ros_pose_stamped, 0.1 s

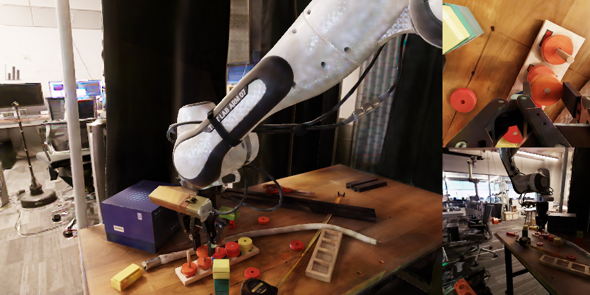R 599 98 56, 0 -1 -100, 98 21 0, 35. Camera 121 479 461, 71 -66 -25, -69 -73 -3
pose: {position: {x: 0.5989, y: 0.0981, z: 0.0565}, orientation: {x: 0.628, y: 0.778, z: -0.002, w: 0.002}}
gripper: {position: 0.0354}

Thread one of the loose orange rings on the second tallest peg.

pose: {position: {x: 0.5954, y: 0.0983, z: 0.0456}, orientation: {x: 0.628, y: 0.778, z: 0.001, w: 0.001}}
gripper: {position: 0.0003}
